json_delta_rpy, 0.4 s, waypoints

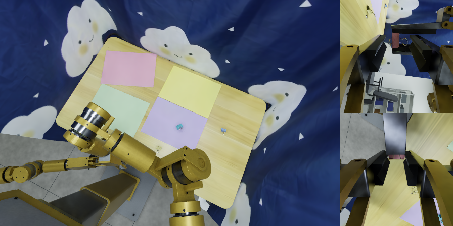R 241 -82 101, -8 -17 -98, 86 48 -16, 22. L 226 -59 96, 51 -86 0, 13 8 99, 36. Camera 333 -240 893, 22 10 -97, 43 -90 1

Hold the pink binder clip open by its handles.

{"right": {"position": {"x": 0.8, "y": 0.1, "z": 0.0}, "rotation": {"roll": 0.0, "pitch": -0.1, "yaw": 0.0}, "grip": 0.19}, "left": {"position": {"x": 0.1, "y": 0.0, "z": 0.1}, "grip": 0.17}}
